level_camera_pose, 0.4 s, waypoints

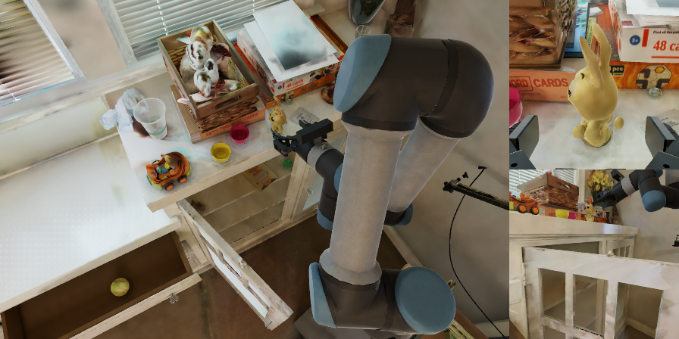R 107 784 545, -42 42 80, 89 0 46, 80. Camera 1256, 1 89 46, 100 -1 0
R527696386458542580589500546080

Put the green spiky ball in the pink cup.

R530699383467546582590488542040
